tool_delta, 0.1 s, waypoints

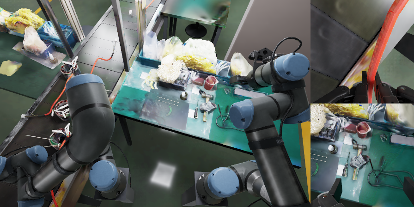R 388 636 499, 3 87 49, 100 0 -6, 87. L -498 1002 130, 27 96 -10, 92 -22 33, 11. Camera 1069, 1 85 53, 100 -1 0

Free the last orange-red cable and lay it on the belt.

L508468470524476535490
